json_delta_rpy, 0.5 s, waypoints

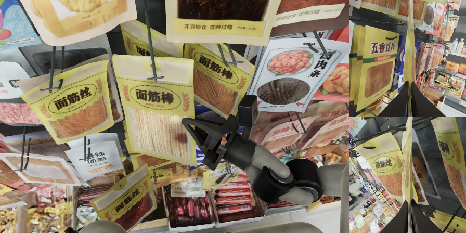R 286 11 1171, 67 74 5, 69 -60 -40, 4. L 186 227 895, 53 -81 25, -85 -49 20, 3. Camera 19 85 1689, 48 -9 -87, -18 -98 0

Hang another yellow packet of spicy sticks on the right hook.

{"right": {"position": {"x": -43.0, "y": -4.7, "z": 26.0}, "rotation": {"roll": 2.6, "pitch": 8.8, "yaw": 4.7}, "grip": 0.00}, "left": {"position": {"x": -0.3, "y": 0.2, "z": -0.3}, "grip": 0.00}}
